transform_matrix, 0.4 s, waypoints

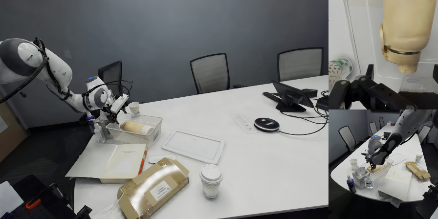R 730 266 120, 37 0 -93, -93 -1 -36, 86. Camera 118 -520 653, 72 51 -47, 52 -85 -12
matrix: 0.009 -0.931 0.365 0.730 -1.000 -0.010 -0.001 0.266 0.005 -0.365 -0.931 0.120; gripper: 0.086

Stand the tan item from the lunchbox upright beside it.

matrix: -0.035 -0.898 0.439 0.755 -0.999 0.031 -0.016 0.266 0.001 -0.439 -0.898 0.034
